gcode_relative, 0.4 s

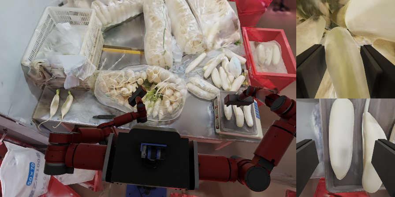R 465 -542 215, 17 -11 -98, -2 -99 11, 58. L 573 156 109, 76 26 -60, -60 63 -49, 35. Camera -104 13 1317, 45 3 -89, 9 -100 1

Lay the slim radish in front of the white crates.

T1 G91 G1 X0.0 Y0.0 Z0.0 A0.0 B0.0 C0.0 S57.2
T2 G91 G1 X-20.6 Y-2.3 Z11.7 A0.0 B0.0 C0.0 S0.0
